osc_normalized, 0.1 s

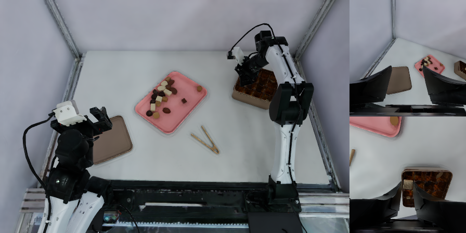R 498 -242 111, 17 46 -87, 92 -38 -3, 26. L 213 324 296, 97 22 -7, 23 -95 21, 90. Camera -178 35 946, 51 2 -86, 2 -100 -1

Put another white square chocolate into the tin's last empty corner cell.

[0.000, 0.000, 0.000, 0.000, 0.000, 0.000, 0.86, 0.000, 0.000, 0.000, 0.000, 0.000, 0.000, -1.00]
